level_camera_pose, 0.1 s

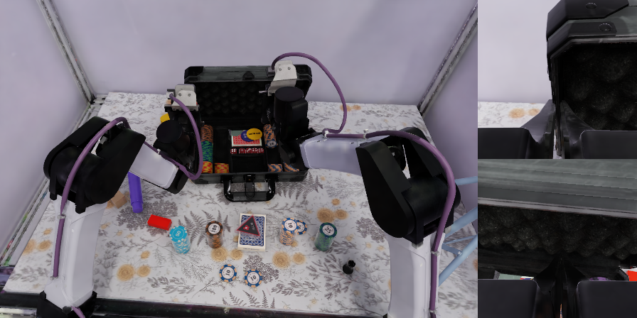R 84 531 657, -13 9 99, 99 -3 14, 0. L -132 525 663, 0 -31 95, 100 3 2, 6. Camera 712, 0 76 65, 100 0 0
R521633414487509599599497514000 L467631416500469595600503502006

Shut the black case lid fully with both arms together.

R520626412486503599599499514000 L466630410498470595600501503003
